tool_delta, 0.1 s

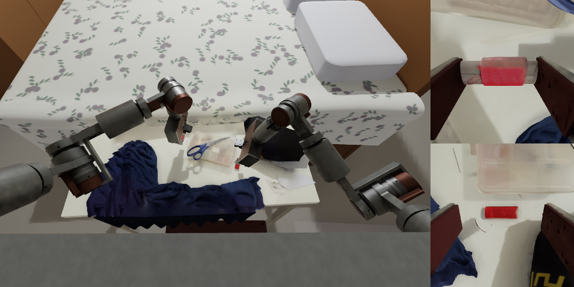R 97 732 381, -29 95 10, 29 -1 96, 63. L -151 754 479, -1 100 1, -16 1 -99, 50. Base. Head 0 60. Camera 827, 0 86 51, 100 0 0

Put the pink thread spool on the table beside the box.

R500500500500500500499 L495502506499500507459 B500500500 E500500
